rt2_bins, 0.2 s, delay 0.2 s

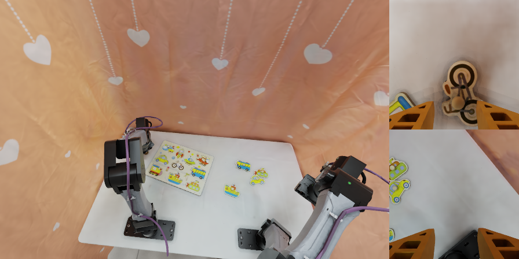R 128 -338 211, 27 -23 -93, -65 -76 0, 34. L 347 363 31, 24 33 -91, 80 -61 -1, 33. Camera -109 62 811, 63 3 -78, 9 -100 3

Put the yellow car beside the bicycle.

0 128 128 128 128 128 128 162 128 128 128 128 128 128 163
